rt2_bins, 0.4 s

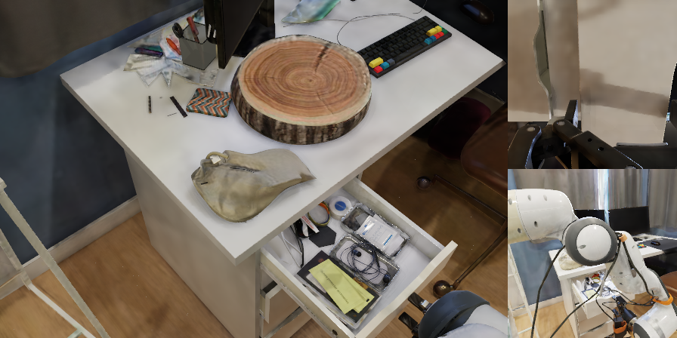R 544 27 -117, 21 98 0, 1 0 100, 88. Camera -54 -10 950, 52 38 -77, 59 -81 0

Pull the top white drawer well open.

0 124 110 129 128 128 128 0
